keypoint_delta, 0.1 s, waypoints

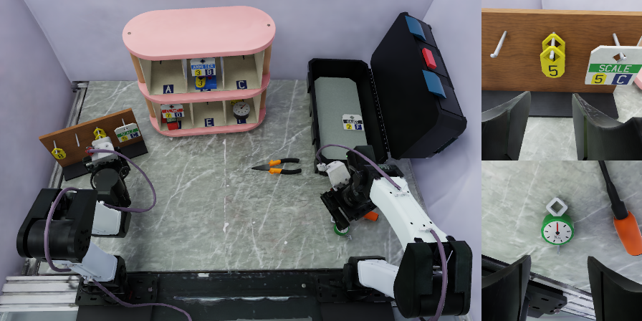R 307 895 361, -9 99 14, 84 0 54, 57. L -363 838 530, -42 3 91, 91 0 42, 41. Camera 961, 2 85 52, 100 -2 0

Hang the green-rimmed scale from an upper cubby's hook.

R500499498505501500497501495 L500501500504498502496498498
